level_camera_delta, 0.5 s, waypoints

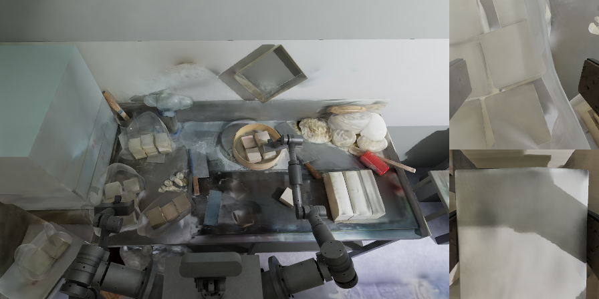R 283 1353 829, -9 93 35, 97 0 25, 72. L -489 1252 453, -4 84 54, 100 1 5, 78. Camera 1400, 1 85 52, 100 -1 0

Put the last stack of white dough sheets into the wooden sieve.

R499485501500500500506 L500500500500500500500
